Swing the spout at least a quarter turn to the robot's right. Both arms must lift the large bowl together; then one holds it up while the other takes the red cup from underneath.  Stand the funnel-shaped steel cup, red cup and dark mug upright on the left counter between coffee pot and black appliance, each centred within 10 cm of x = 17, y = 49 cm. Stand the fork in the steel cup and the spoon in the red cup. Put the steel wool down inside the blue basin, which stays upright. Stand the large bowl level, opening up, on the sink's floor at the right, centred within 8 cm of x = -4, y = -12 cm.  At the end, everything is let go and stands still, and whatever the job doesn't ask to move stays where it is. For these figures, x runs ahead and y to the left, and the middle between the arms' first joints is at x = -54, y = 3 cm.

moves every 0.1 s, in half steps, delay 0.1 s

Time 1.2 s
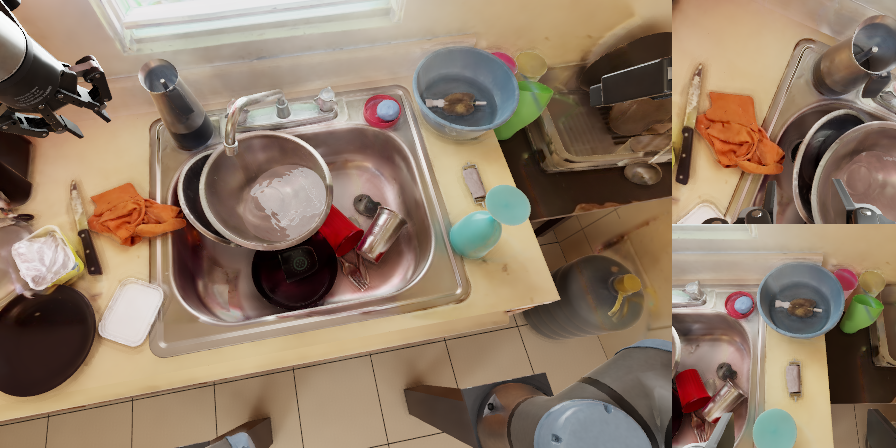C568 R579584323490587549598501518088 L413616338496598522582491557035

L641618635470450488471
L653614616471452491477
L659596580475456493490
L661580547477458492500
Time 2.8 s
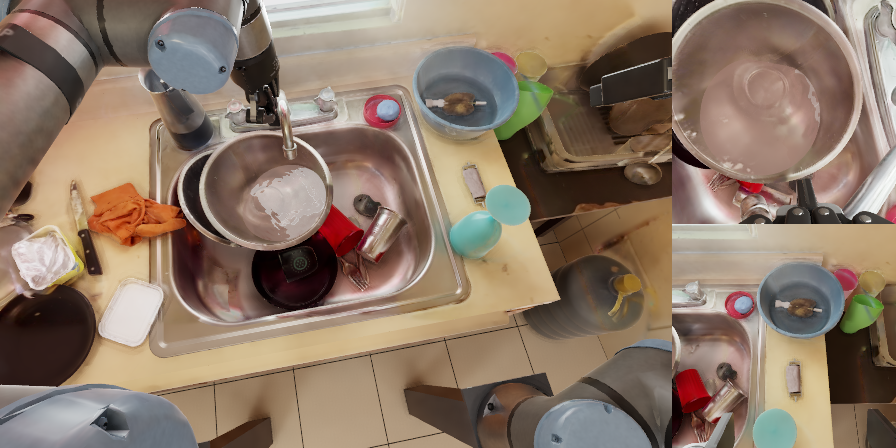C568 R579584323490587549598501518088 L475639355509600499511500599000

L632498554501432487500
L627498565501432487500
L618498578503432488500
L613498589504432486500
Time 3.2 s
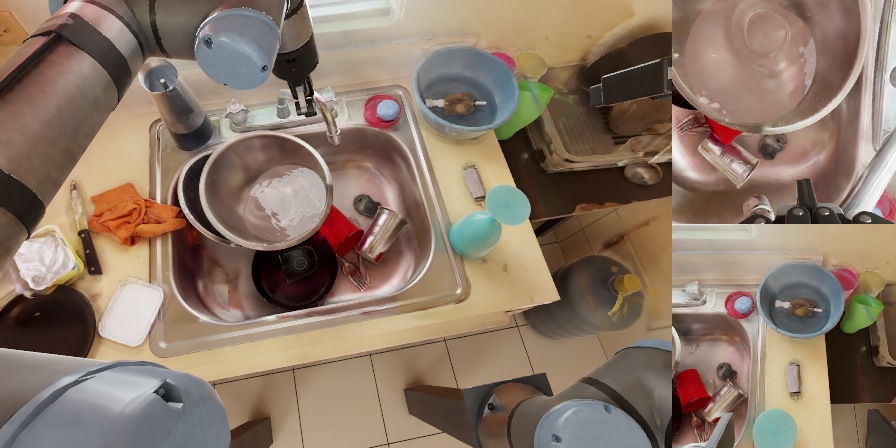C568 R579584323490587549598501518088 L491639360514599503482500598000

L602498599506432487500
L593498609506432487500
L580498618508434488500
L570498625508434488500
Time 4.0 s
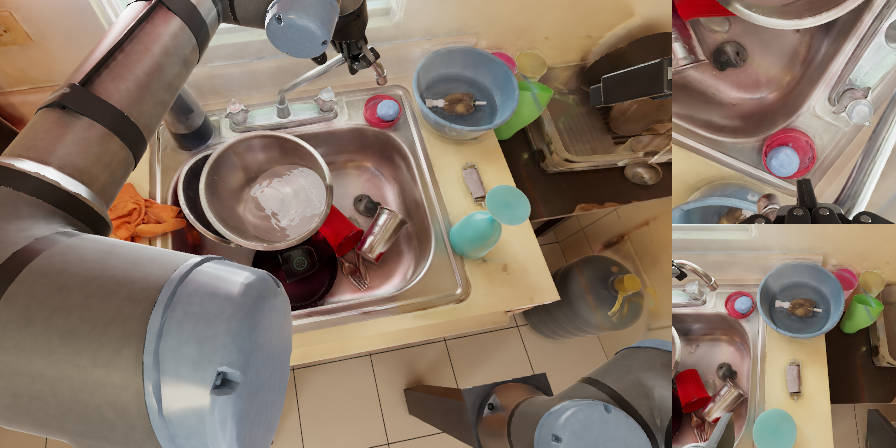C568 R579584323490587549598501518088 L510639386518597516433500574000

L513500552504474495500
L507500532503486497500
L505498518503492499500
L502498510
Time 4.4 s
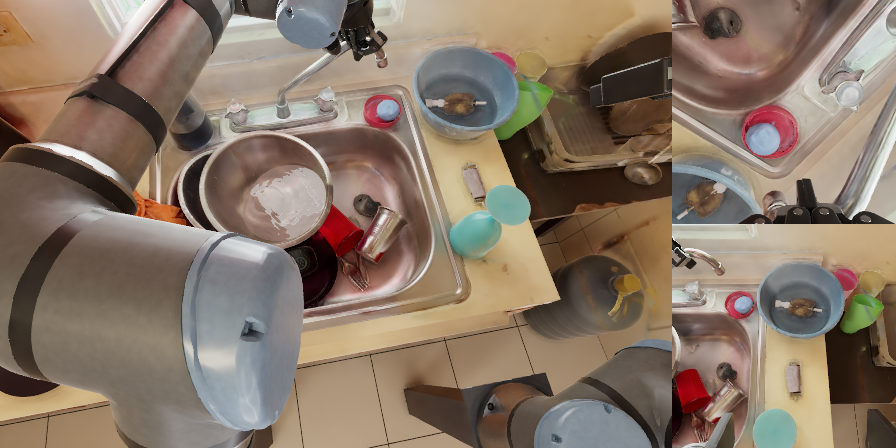C568 R579584323490587549598501518088 L512639393518596520424500565000

L502498505
L501498503
hold
hold
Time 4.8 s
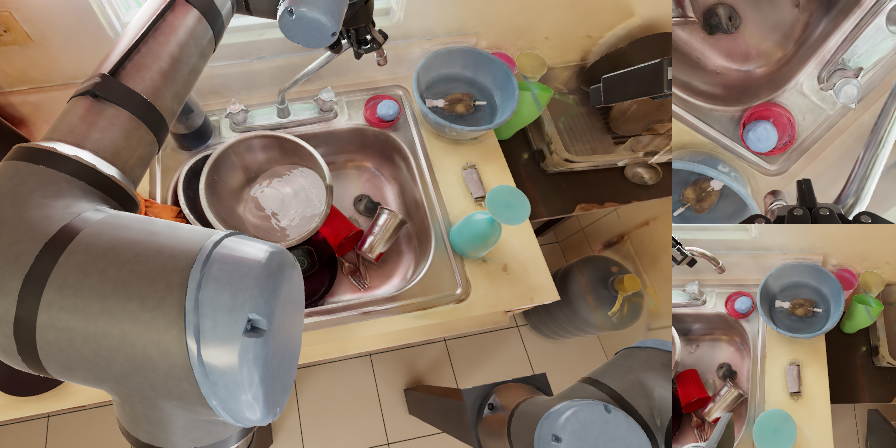C568 R579584323490587549598501518088 L512639394518596521423500564000

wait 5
L494502493
L488504483
L482520457491500505500
L479536431483498508500
L489570400468498518514
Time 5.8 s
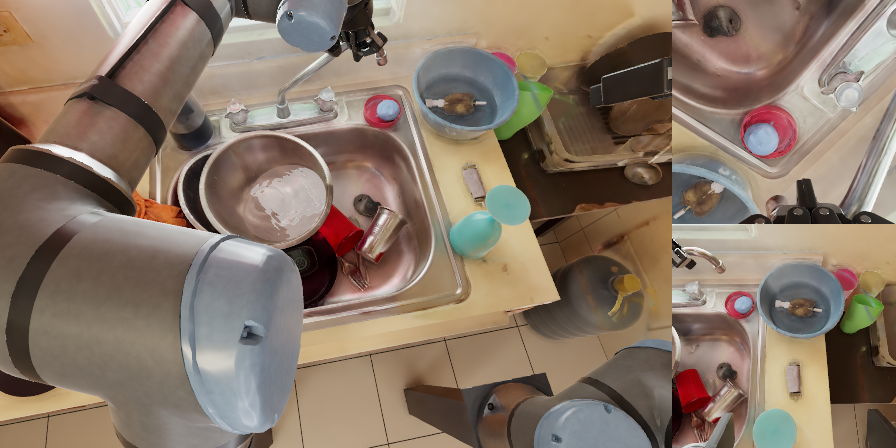C568 R579584323490587549598501518088 L512640392517596520424500564000

L499598377451496526505
L517622358436494534526
L529640346424494542526
L539648342419494547540
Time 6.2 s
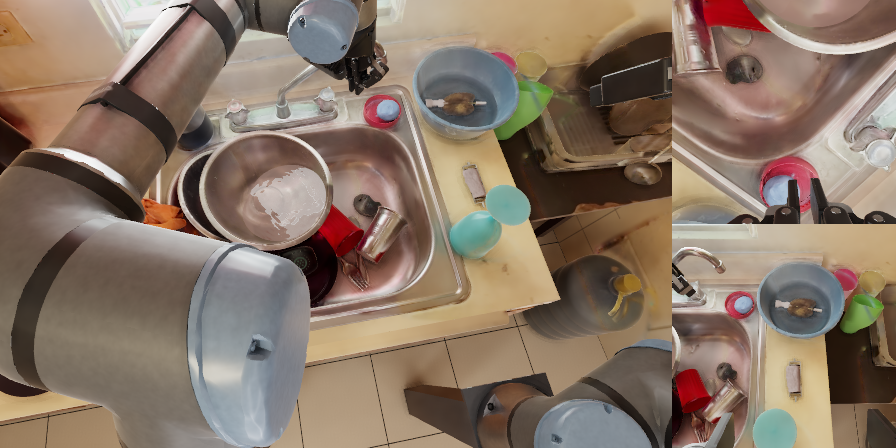C568 R579584323490587549598501518088 L511651379508600503422504563010

L546650338416494549540
L550650338424494546540
L554650338433494542540
L556652343450496532540
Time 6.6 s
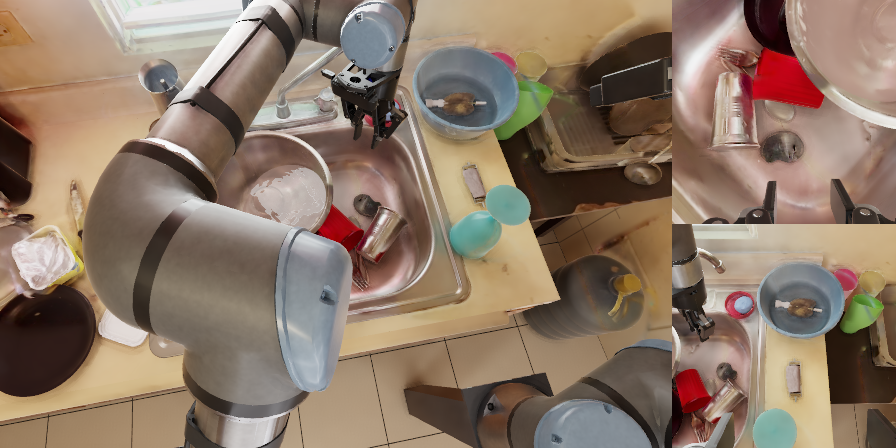C568 R579584323490587549598501518088 L518671358487593466419510558048

L560656349466498522540
L554650368481498513530
L547648383490500508522
L533620414494500504510
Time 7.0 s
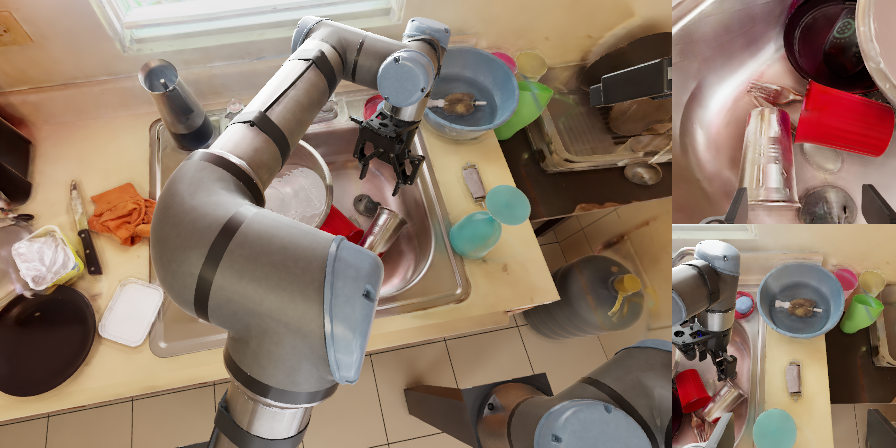C568 R579584323490587549598501518088 L525689341480586454418510556087

L521594439
L511562461
L506538477
L504522486
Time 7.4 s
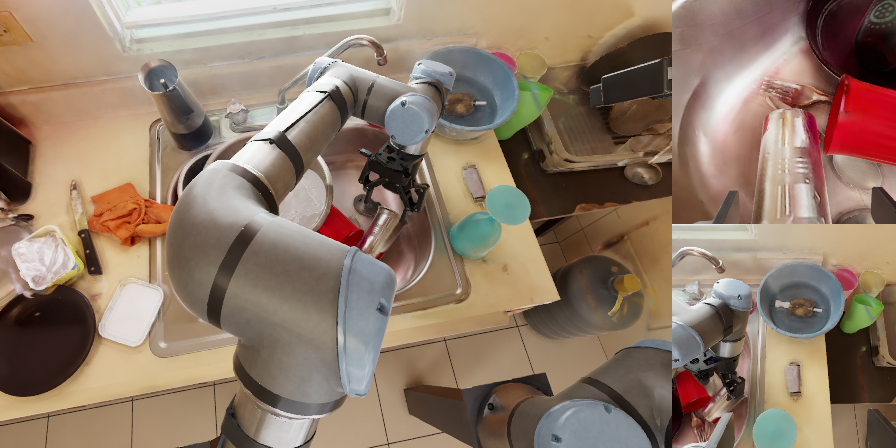C568 R579584323490587549598501518088 L527699334479586453418510556088

L502512492
L500508496
L499504497
hold
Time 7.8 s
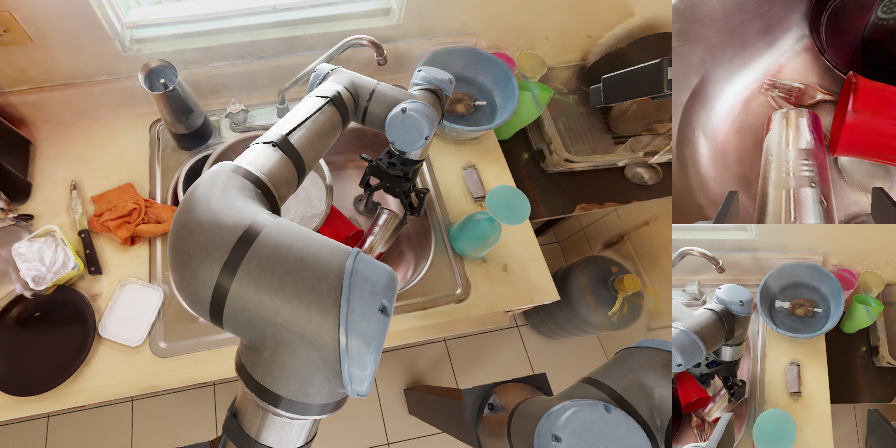C568 R579584323490587549598501518088 L527701333479586453418511556088

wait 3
L501506498
L500514496
L501536489500502500500
L501558483
L499576478500504500500
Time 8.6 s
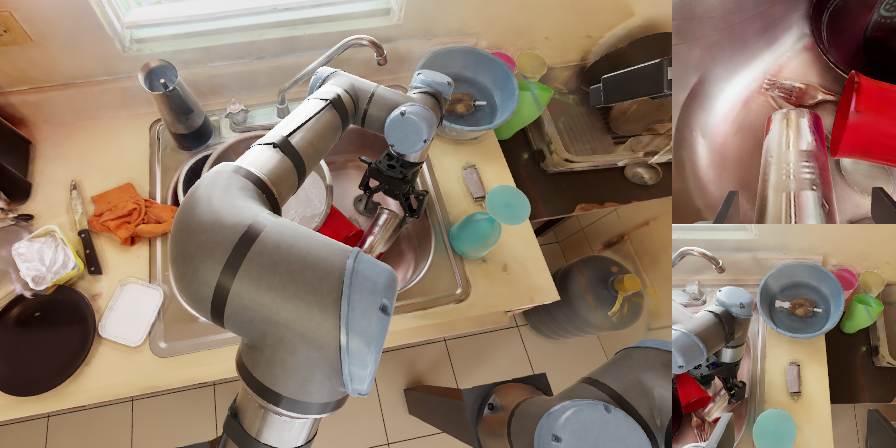C568 R579584323490587549598501518088 L527703333479585453418511556088

L499588473
L498584475
L497576479
L497556483
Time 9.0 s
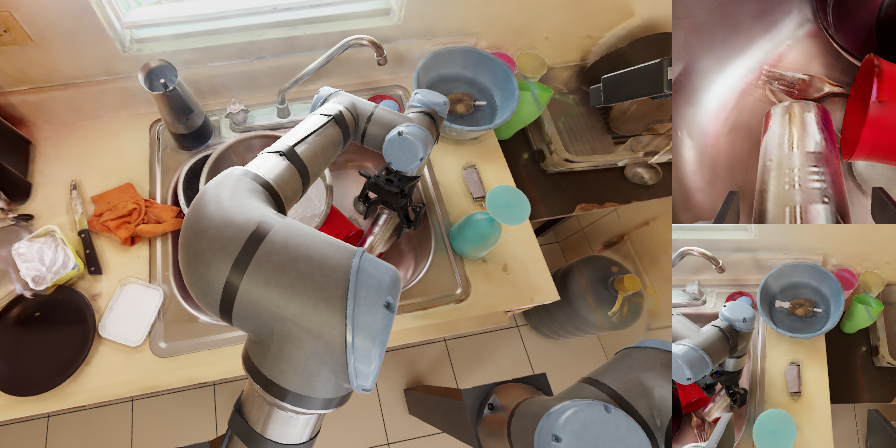C568 R579584323490587549598501518088 L527712330478585453418511557088

L499540488
L499524493
L500514496
L501508498500502500460
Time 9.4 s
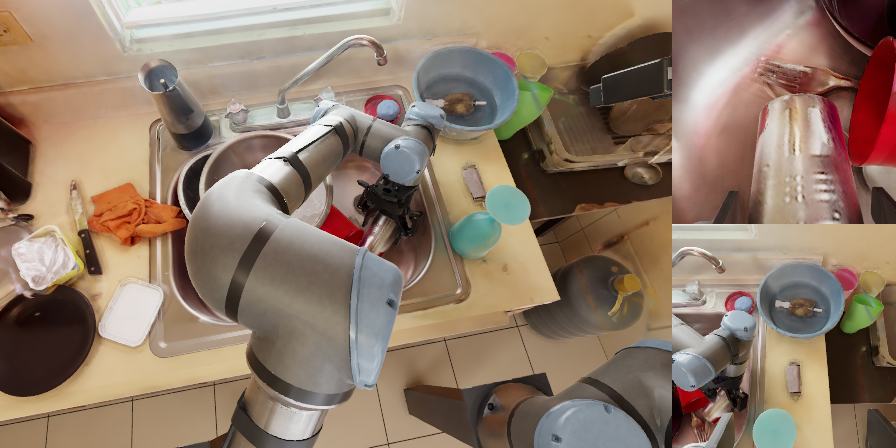C568 R579584323490587549598501518088 L527718328478585453418511557088

L500504500500502500460
L500502500500502500460
hold
L499498502502500501460
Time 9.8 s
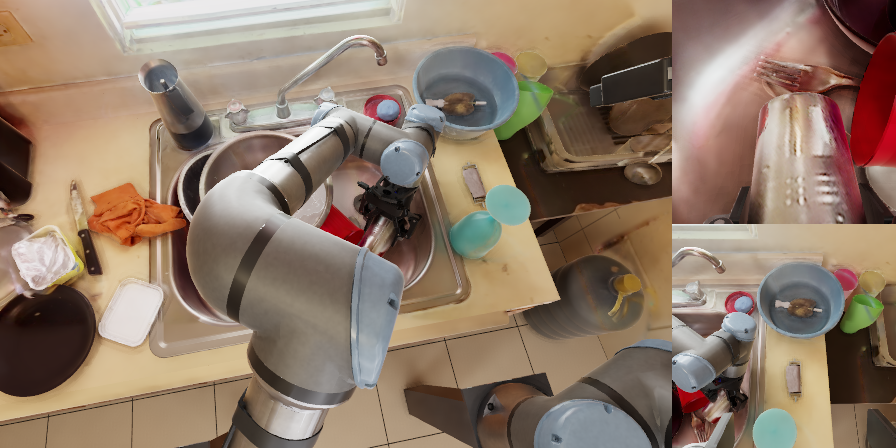C568 R579584323490587549598501518088 L527719328478585453419511557072

L500498500502500501460
L502492501502500501460
L503486499500500500460
L506462496
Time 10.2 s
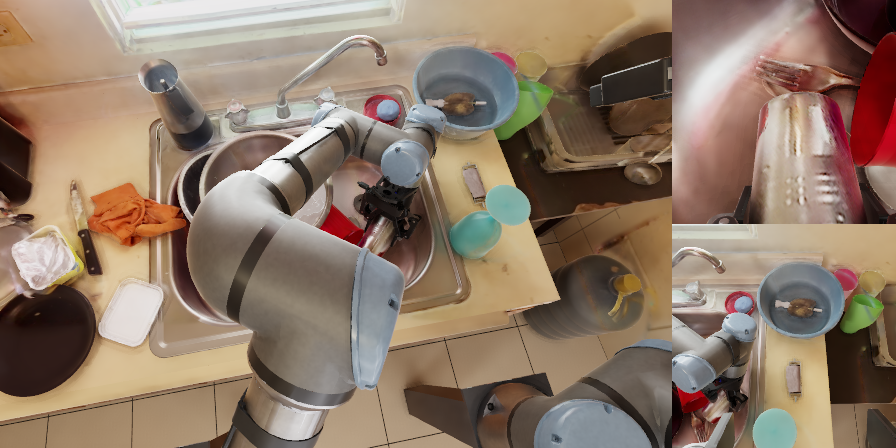C568 R579584323490587549598501518088 L527719328477586453419510558070

L510440493
L515414491
L518394490
L517402492
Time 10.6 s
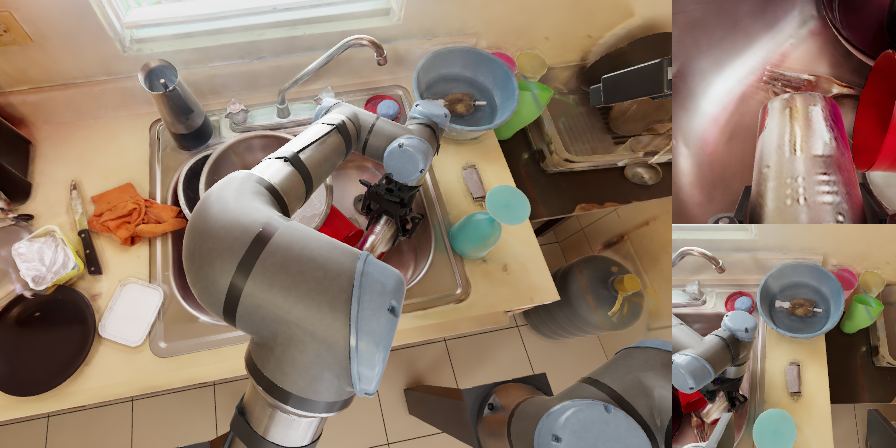C568 R579584323490587549598501518088 L528714327477585453419511558070

L514414493
L511440496
L507460499
L504474500
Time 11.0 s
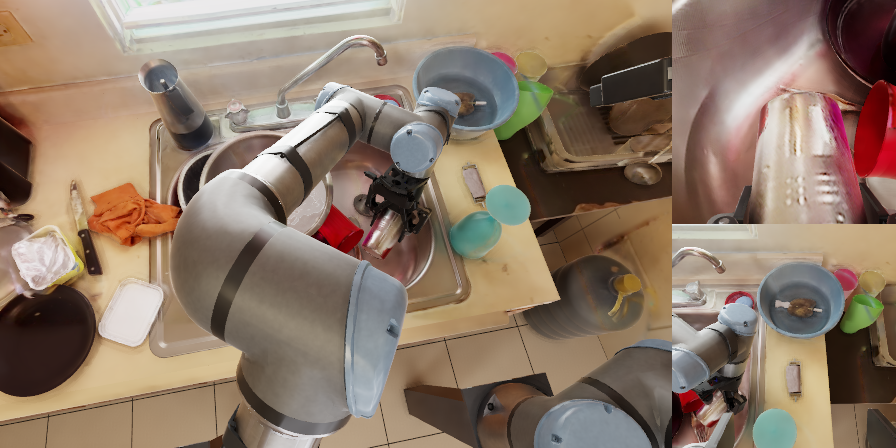C568 R579584323490587549598501518088 L529704326477585453419511558070

L504484502
L502488501
L502494501
hold
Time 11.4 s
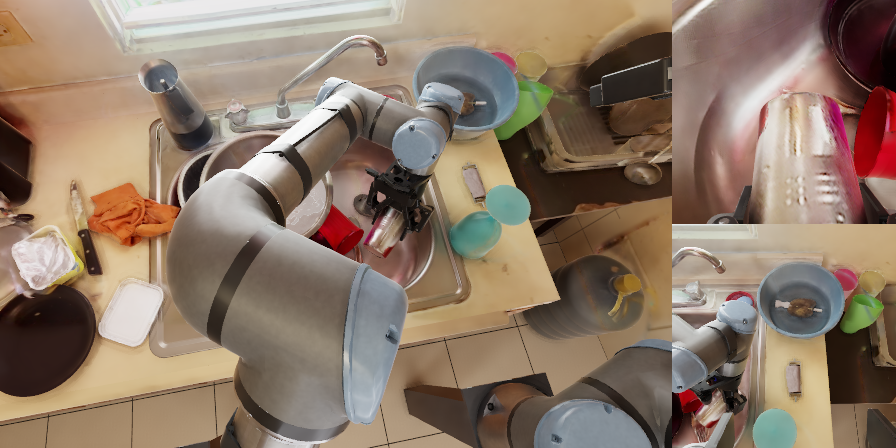C568 R579584323490587549598501518088 L530701325478585453419510558070

hold
hold
L499504502
L499504502
L499504502
L498504499
L498504499
L498504499
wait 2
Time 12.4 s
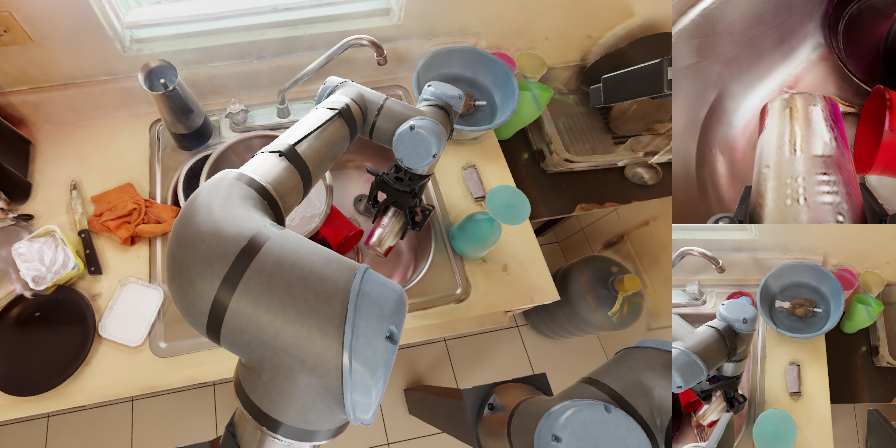C568 R579584323490587549598501518088 L530701326478586453419510558070

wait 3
L505484498
L512468497
L518426495
L524384496
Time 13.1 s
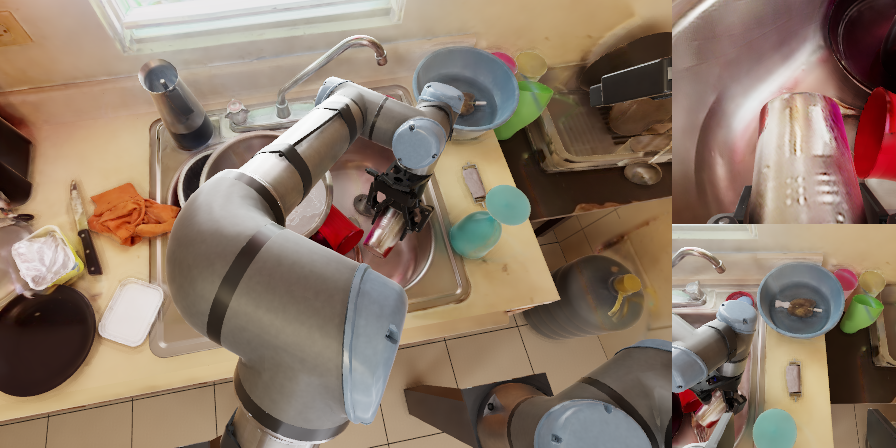C568 R579584323490587549598501518088 L530701325477585453419511558070

R488512501499504502500 L504344495
R477524503496510505500 L484318497
R447560506491524511500 L442312502504498500490
R419590509485538518500 L405316505506498501490
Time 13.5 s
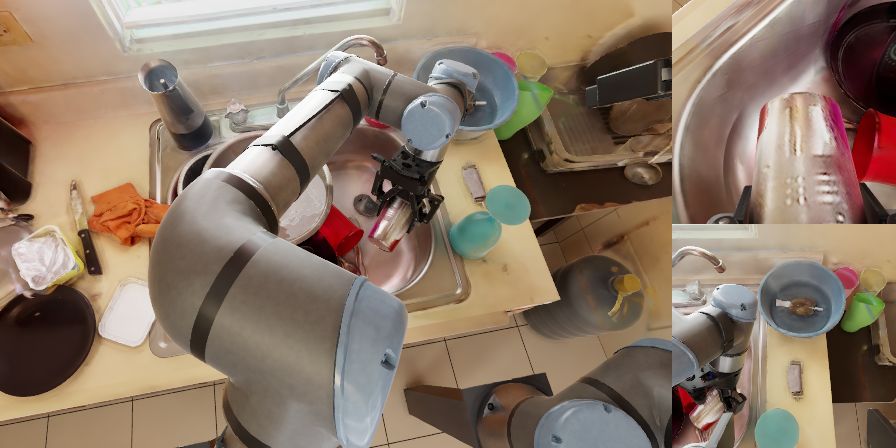C568 R578585323490587548599502517088 L530685325477585453419511558070

R392626514478556523500 L366332514514494504490
R374652519471570529500 L339352516520490509490
R368672525468586532500 L316374521533484515490
R365682531464596534500 L301390526544480520490
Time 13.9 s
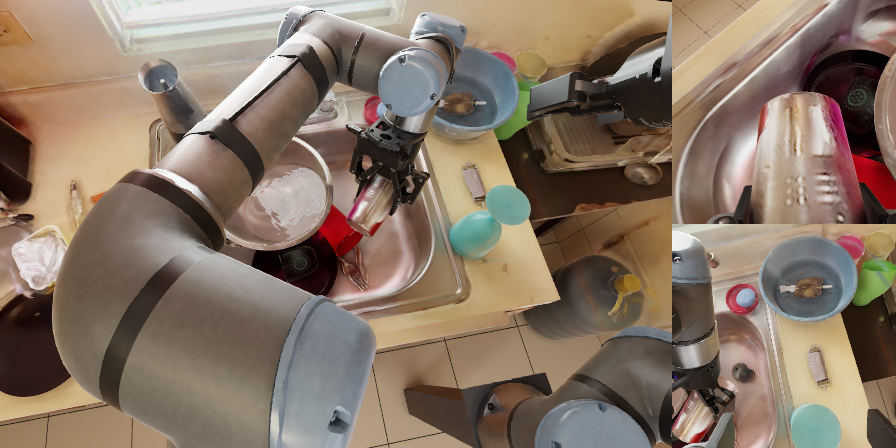C568 R564601325492590542599513491088 L514663327477587457417505556070

R371692538463606533500 L292408532554474522490
R375696542462612531500 L285420533563470522490
R382702547461616528494 L280432538570466521490
R389704550460620526494 L277442541574464521490
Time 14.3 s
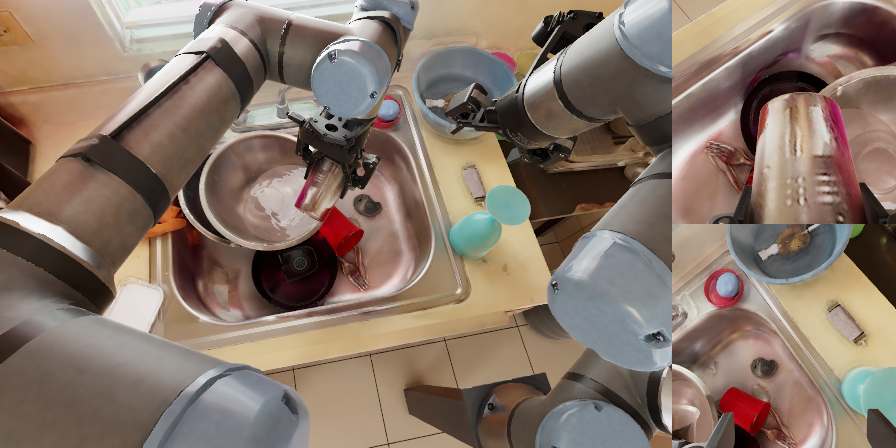C568 R550621329494595532586521453088 L492653330473592472413489548070

R396708554461620522492 L275452544578460518490
R403710557461620517490 L274458546581460515490
R413714561466616513495 L273466550585458511490
R418716564467612509500 L273472550587458507490
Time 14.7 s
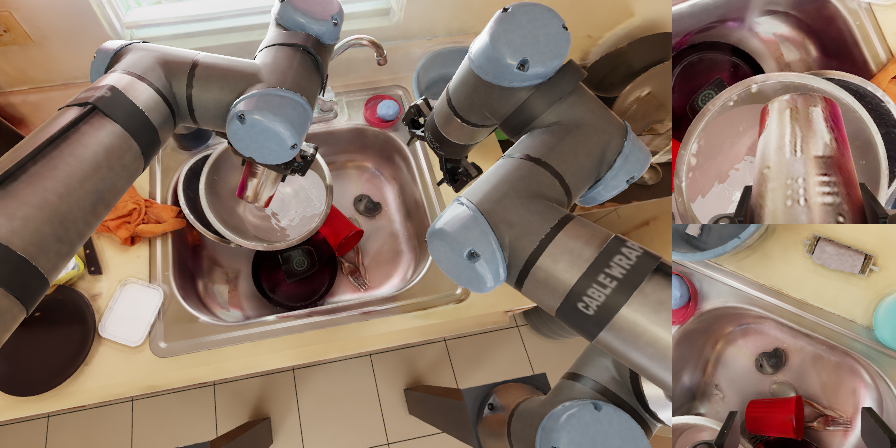C568 R537645335497598518550517415081 L465648336468595497409470527070

R426718565472602505500 L273478554590458501490
R432720566473594501500 L273484554589460497490
R441724561480574500500 L274490557587462492490
R449726558485558500500 L275494560586464489490
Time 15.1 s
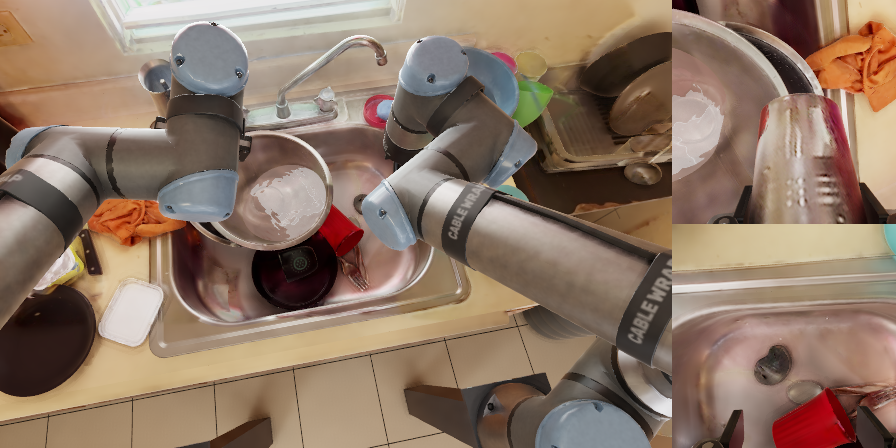C568 R528671343500600505509506401077 L438646343465590525407464498070

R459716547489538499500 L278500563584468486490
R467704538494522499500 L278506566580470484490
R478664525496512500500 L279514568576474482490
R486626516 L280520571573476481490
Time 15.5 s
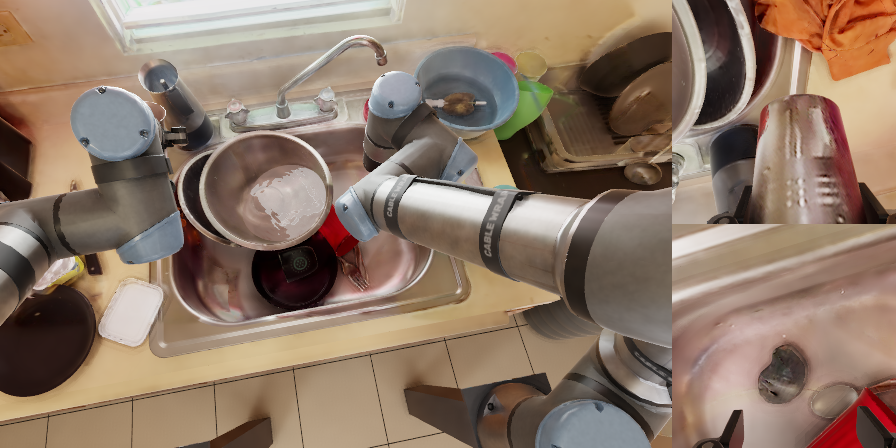C568 R522697349500600500490500400077 L411647351465579550407475474070

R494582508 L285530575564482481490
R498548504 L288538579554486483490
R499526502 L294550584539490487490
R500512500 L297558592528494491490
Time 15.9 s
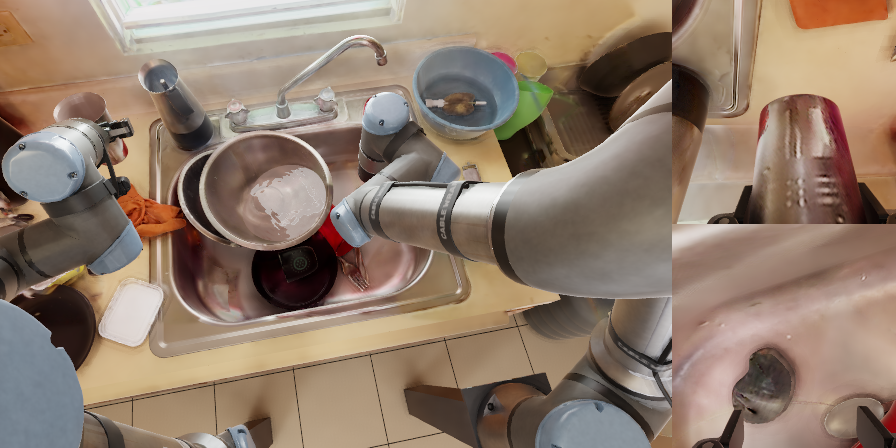C568 R521708351500600499489499401077 L385651360466566567408492461070

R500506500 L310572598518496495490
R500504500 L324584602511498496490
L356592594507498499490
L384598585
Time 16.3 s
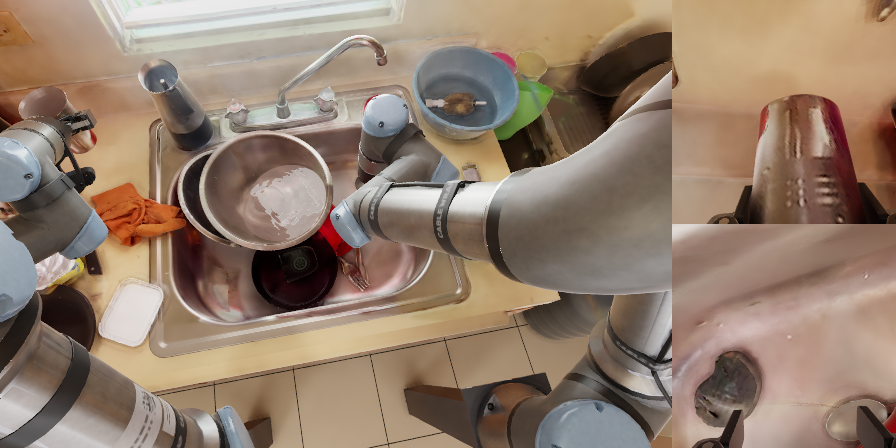C568 R521709351500600499488499401077 L362659372466561572409498459070

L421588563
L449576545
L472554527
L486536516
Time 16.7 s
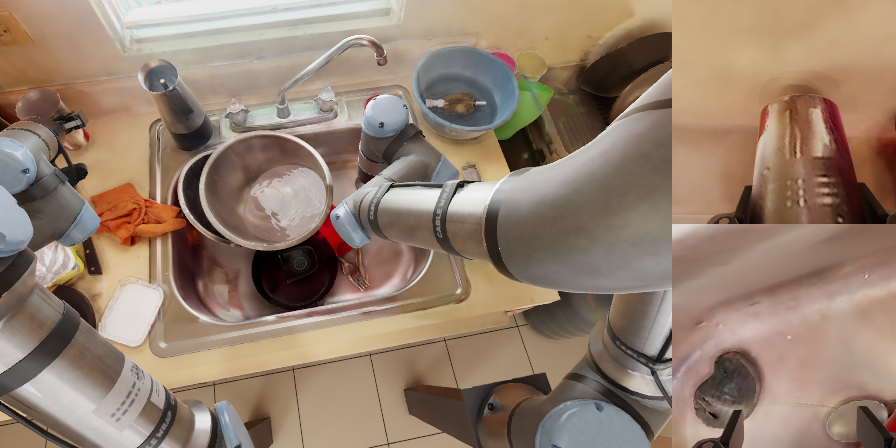C568 R521710351500600499488499401077 L351670380466560572409499458070

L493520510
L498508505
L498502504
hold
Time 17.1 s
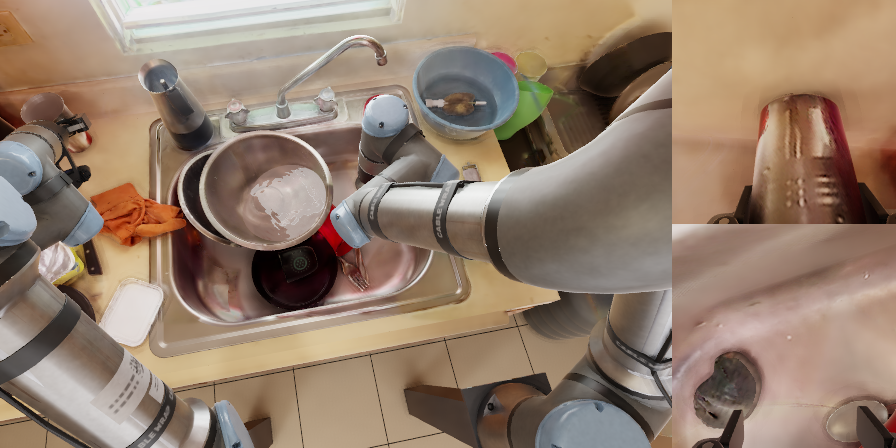C568 R521710351500600499488499401077 L350674381466560572409499458070

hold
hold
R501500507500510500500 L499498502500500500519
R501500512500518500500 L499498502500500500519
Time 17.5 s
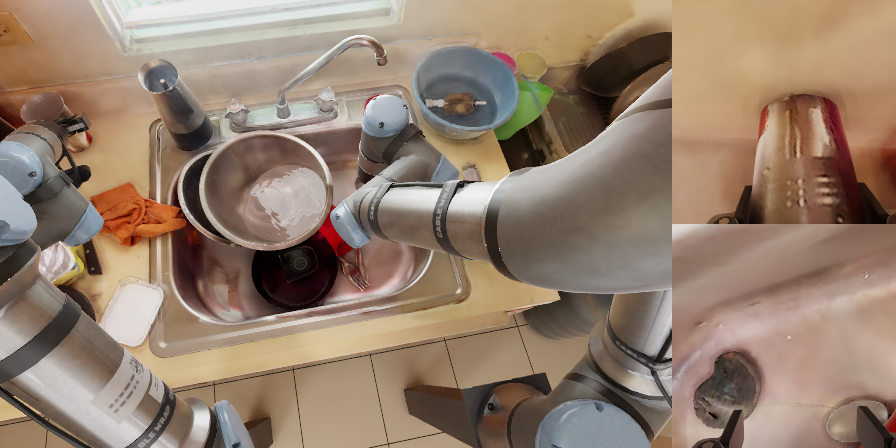C568 R521710351500600499488499401077 L350674381466560572409499458070

R502502529500546500500 L499498502500500500518
R502506543500568500500 L500498500500500500518
R504512559500594500500 L503494493500500500515
R505514571500612500500 L507488485
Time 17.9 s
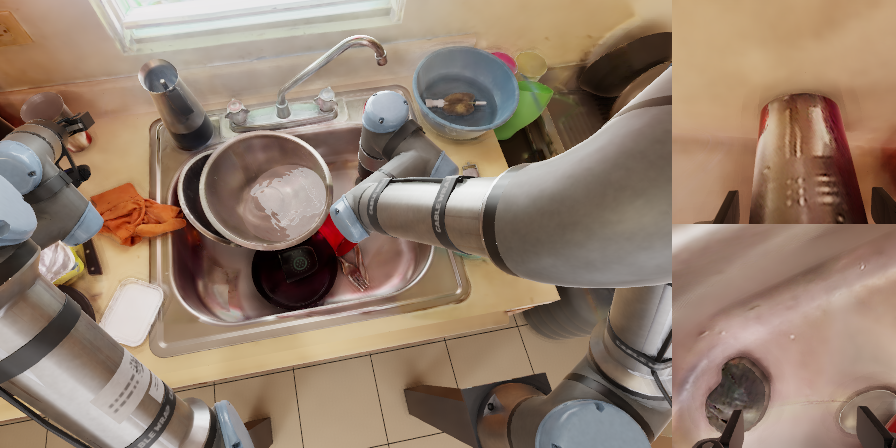C568 R521710354500600499473499404077 L350674381466560572409499458088

R504530568500608500500 L517468462498502499500
R504542563500598500500 L528448438
R503560546500572500500 L549424408484508497500
R503574532500548500500 L564404384474516495500
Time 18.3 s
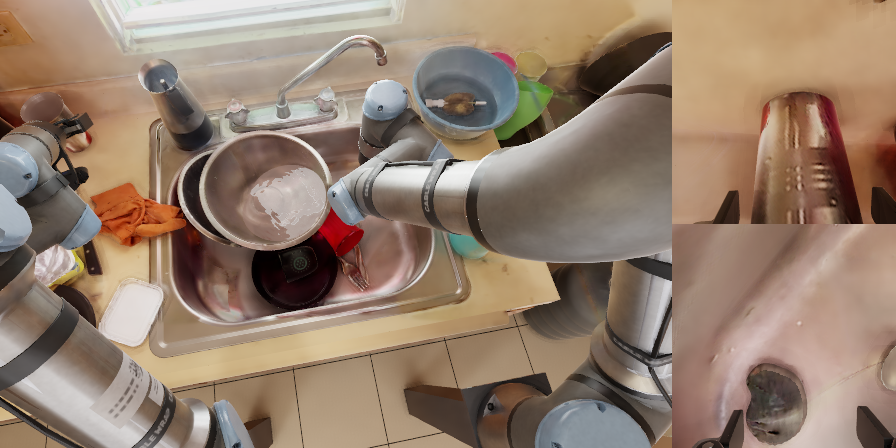C568 R521713361500600499435499424077 L351671378466560572409499459088

R500572520500528500500 L595394370452530489500
R499566511500516500500 L619392361433542483500
R499550506500508500500 L654402370418556473483
R501538503 L681414378407566468483
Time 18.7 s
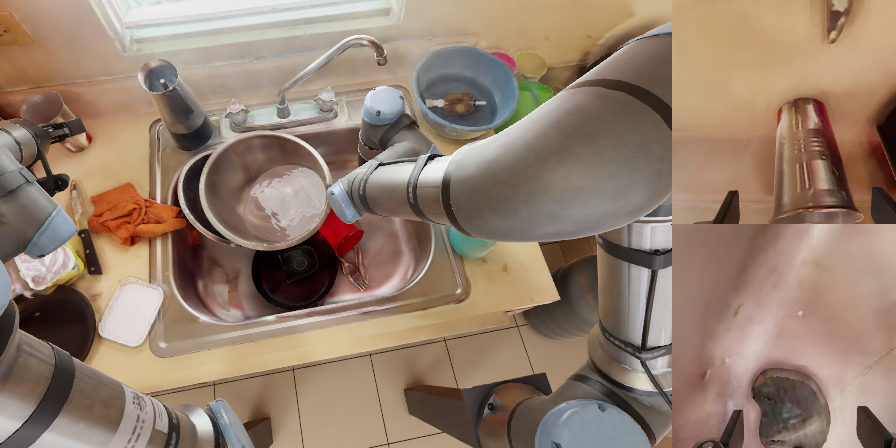C568 R521721364500600499424499436077 L361659364476573564405496469088

R501524503 L709430400404576460467
R499514502 L732440417400584454467
R499508502500500500460 L751460441402586449466
R499504502501500498460 L765476463406588446470
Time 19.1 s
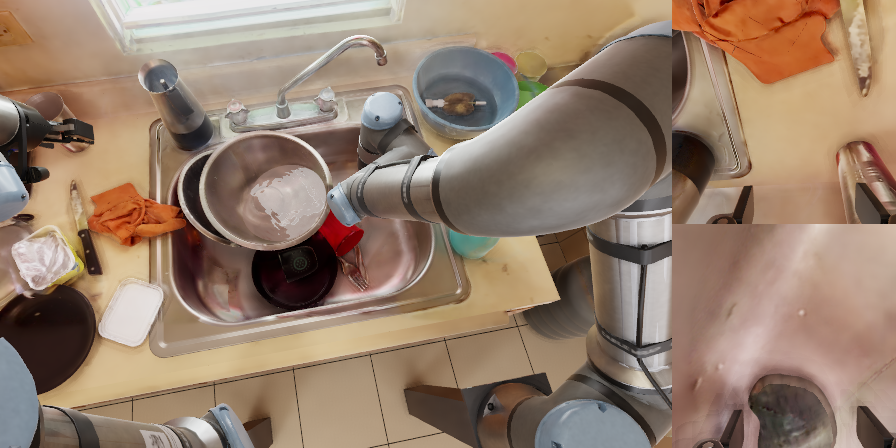C568 R521724365500600499423499436077 L380652353499593538400502494064

R500504500501500498460 L767508488420576450479
R500502500 L760538509435564455482
R500502500500500500460 L723568518455544468494
R500500500500500500460 L500500500500500500500
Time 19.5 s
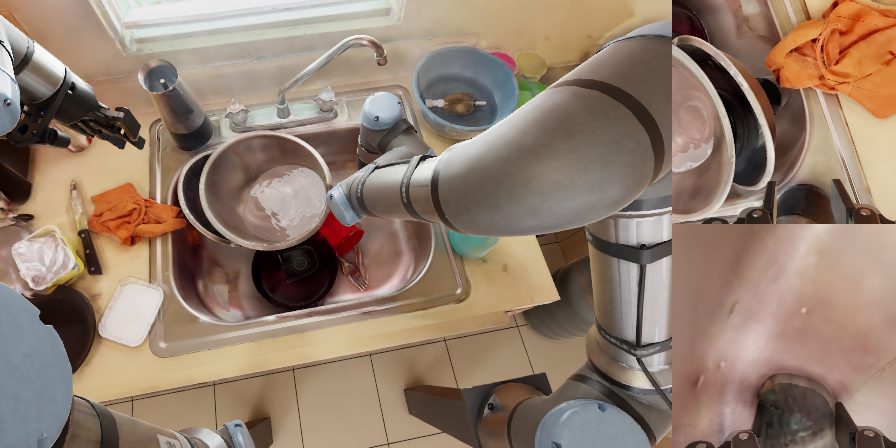C568 R522724365500600500423500437048 L409652352525597502405524520039

R500500500500500500460 L500500500500500500500
R500500500500500500460 L465486495505494504500
L483488494
L497494497
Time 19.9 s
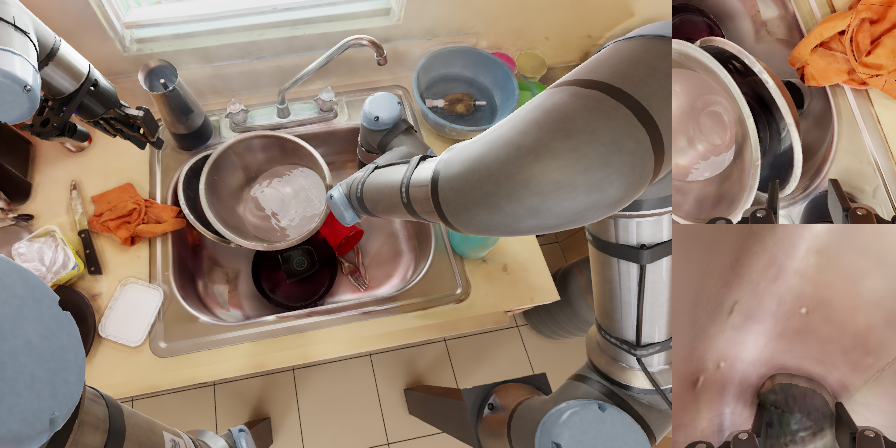C568 R522724365500600500423500437048 L413654352527596499406527522037

L499496497
hold
hold
hold
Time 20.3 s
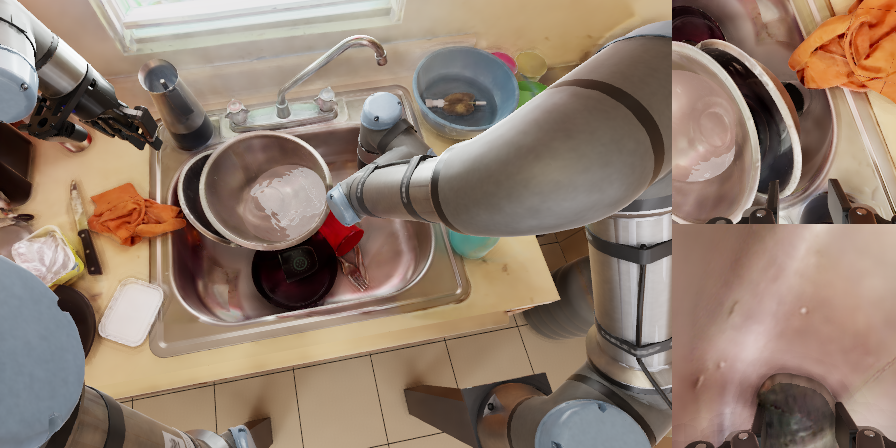C568 R522724365500600500423500437048 L413653352527596498406527522037

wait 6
R500492500 L510508502
R500486500 L522514506499502497500
R499458497 L550532510495506496500
R496430498 L578550512493510492500
R495390496 L593566514491512491500
R494360493 L597574514489512491500
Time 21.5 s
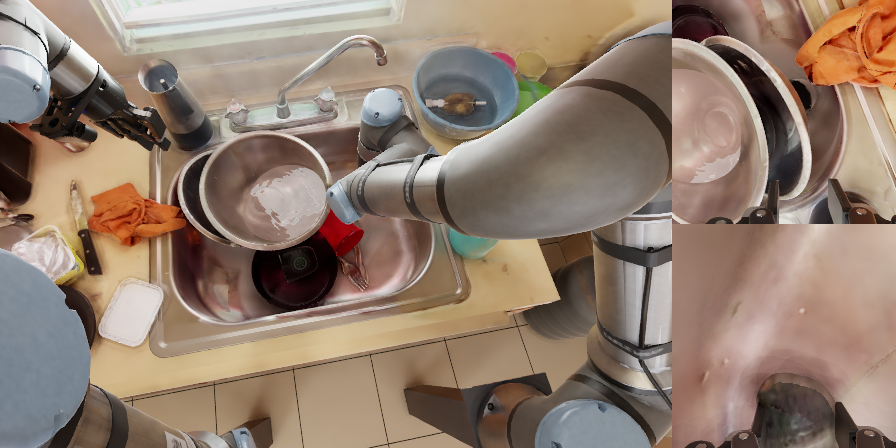C568 R521720365500600500423500437048 L418656353528596496407528523037

R501330494 L581566511492508494500
R509308495500498500490 L563556507494506495500
R528296502500492500490 L540540503495504498500
R547288508500486500490 L524526500
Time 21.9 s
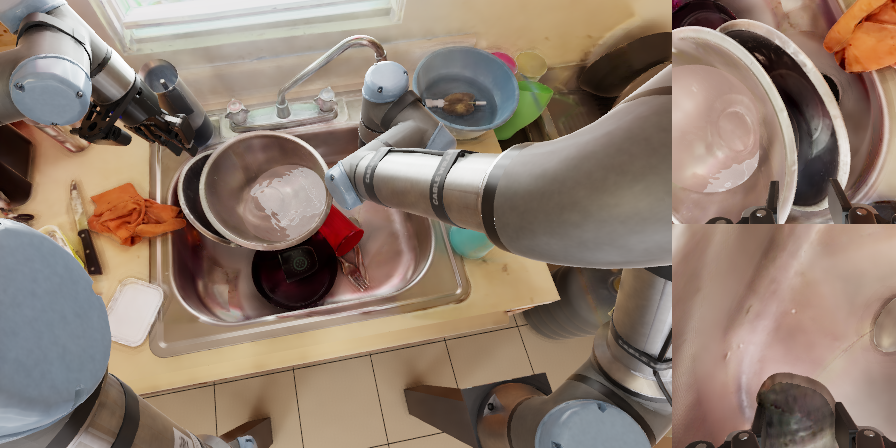C568 R521702364500600499423500436048 L427663354531595492409532526037

R574296521500474500490 L513518500
R596304531500464500490 L507510499
R621328549500456500490 L504508500
R640350564502450501490 L503504499
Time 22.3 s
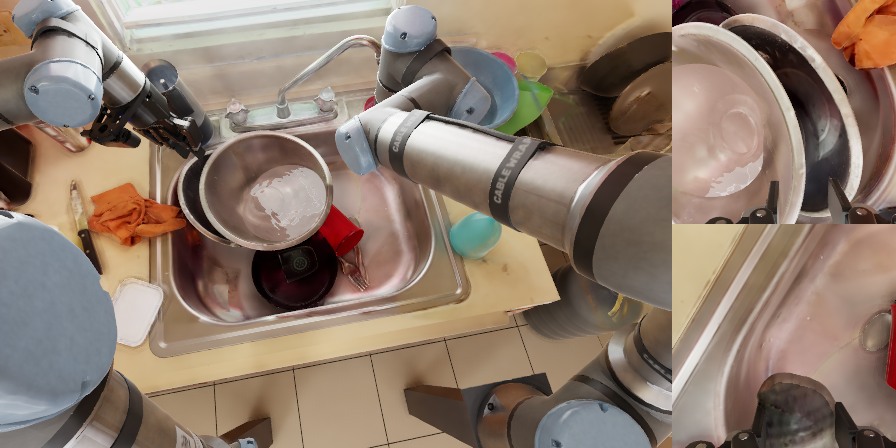C568 R530675367501600499431500428048 L430665354531595491409533527037

R654388586502446501490 L503504499
R666422604501444503490
R667466621499446502490
R666504631500450500490
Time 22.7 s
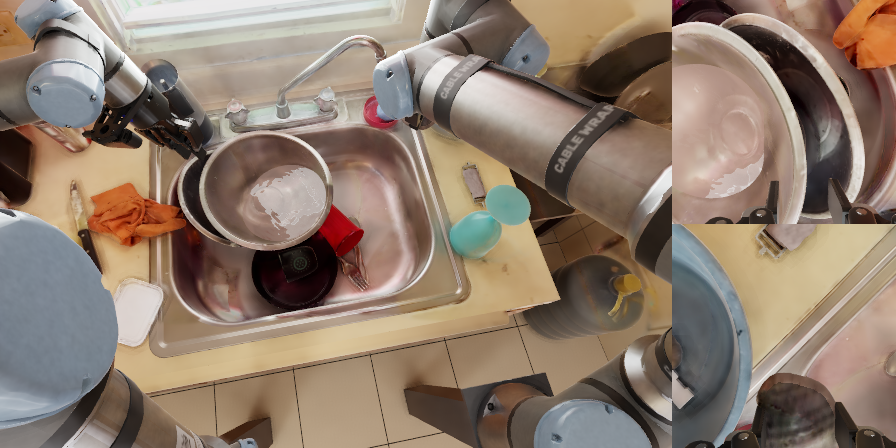C568 R546663376500600500446500416048 L430666354531594490409533526037

R653544627500460500490
R639572623500468500490
R609592598500480500490
R584606576500488500490
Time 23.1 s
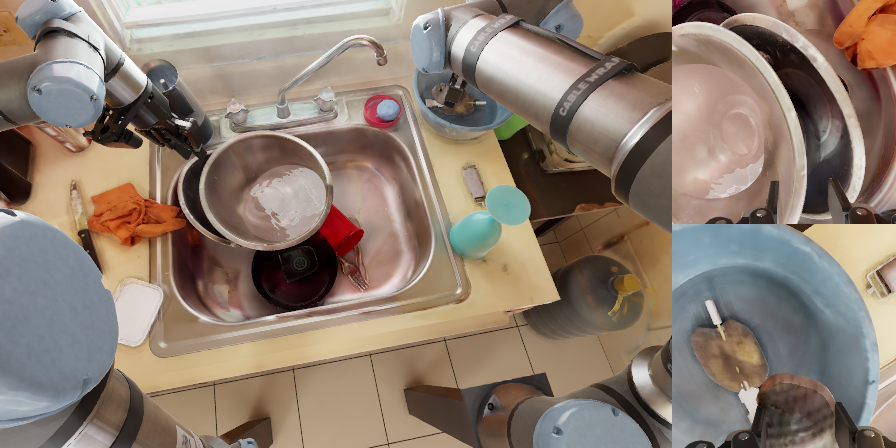C568 R566668393500600500463500407048 L430666354531594490409533526037

R554602549500494500490
R531594528
R518572515
R508552506
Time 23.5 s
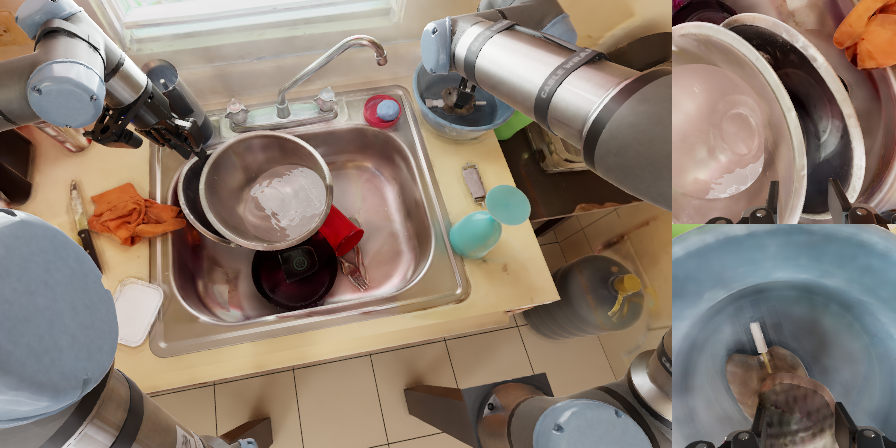C568 R572678399500600500465500406048 L430666354531594490409533526037

R505534502
R502520501
R502510501
R503506499
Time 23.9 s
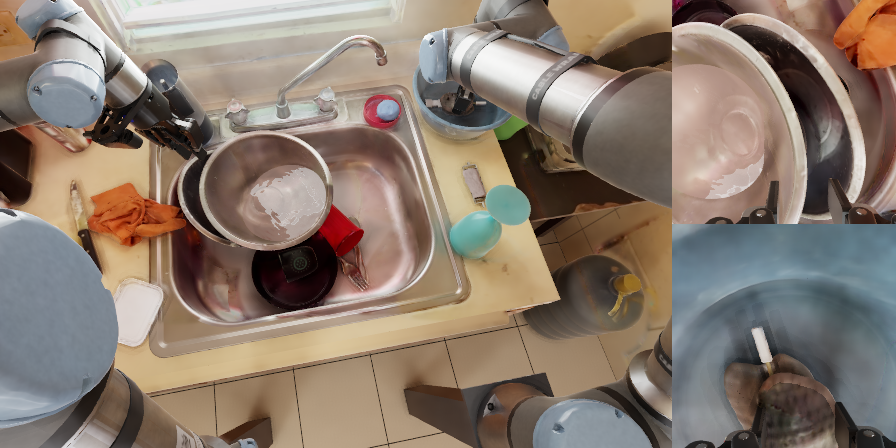C568 R573683399500600500465500406048 L430666354531594490409533526037

R503502499
hold
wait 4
R498500499500500500524
R497500501500500500524
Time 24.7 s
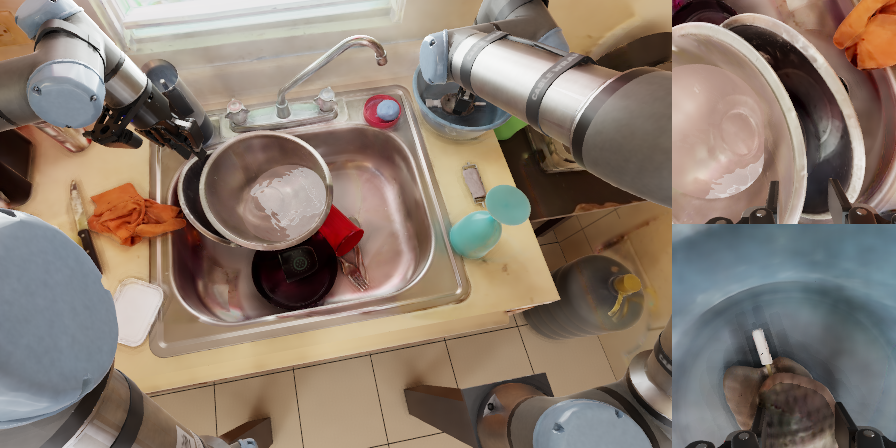C568 R573684399500600500465500406048 L430666354531594490409533526037

R497500501500500500524
R497500501500500500524
R499490502500500500517
R499478502
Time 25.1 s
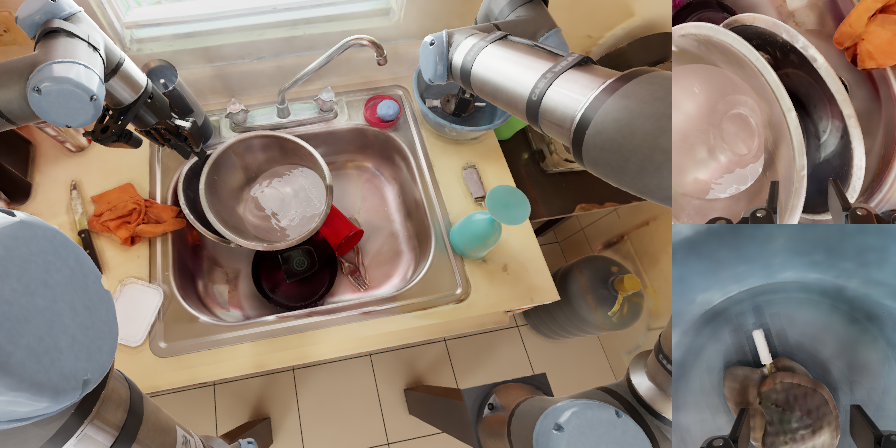C568 R573684399500600500465500406071 L430666354531594490409533526037

R495444496
R493412492
R474380470502498501500
R455362449
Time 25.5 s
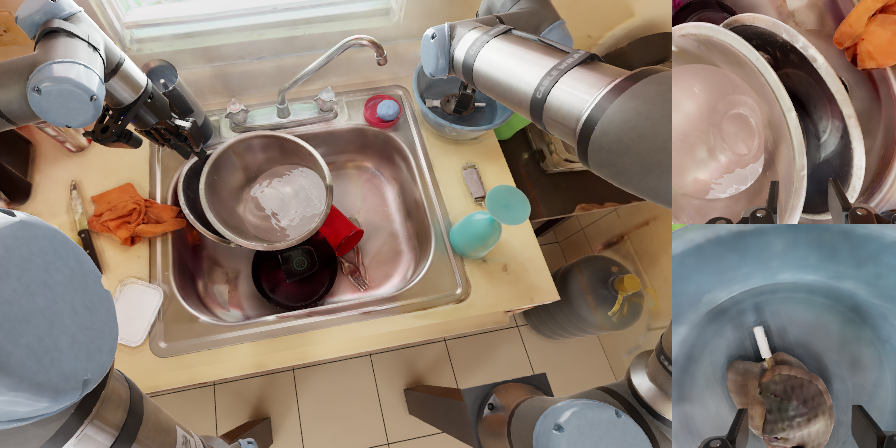C568 R573679399500600499465500406072 L430666354531594490409533526037

R424368410508492506500
R401382380511486509500
R380406355519476515500
R367426340528468520500
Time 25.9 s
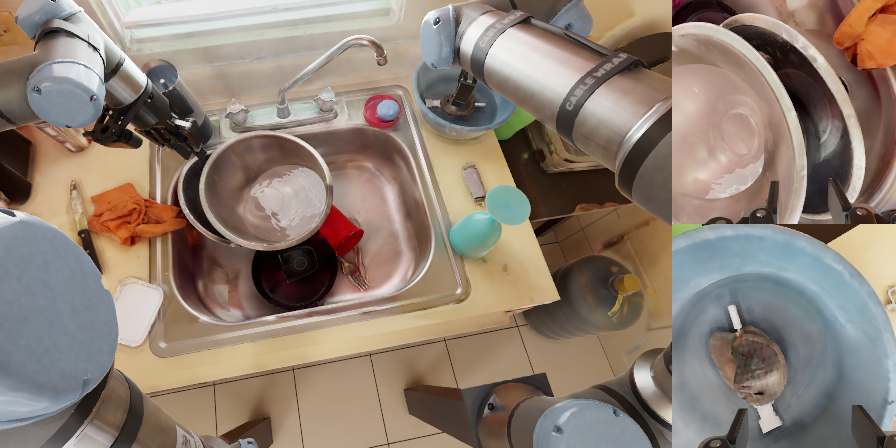C568 R563662388498600503469502405072 L430666354531594490409533526037

R357448331536460523493
R354464325541454525493
R350480323547450526487
R349492321552448526487
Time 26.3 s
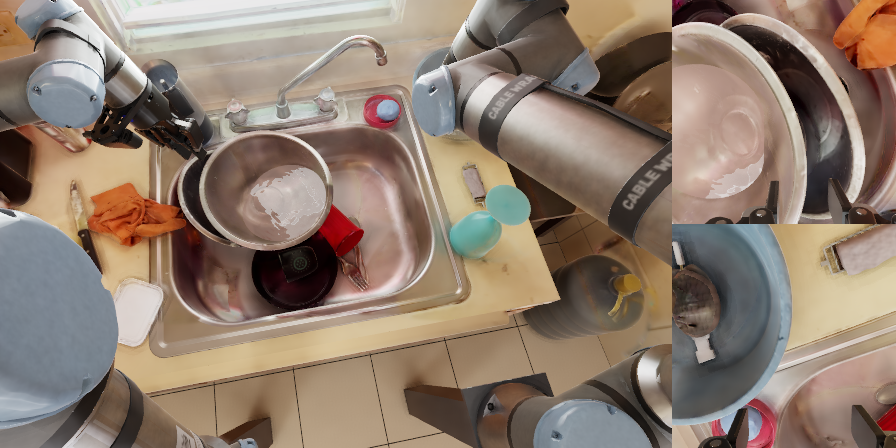C568 R548656370489598514482512402068 L430666354531594490409533526037

R348506323557446524488
R348518323561446521489
R348530327564446518489
R348540327565448517490
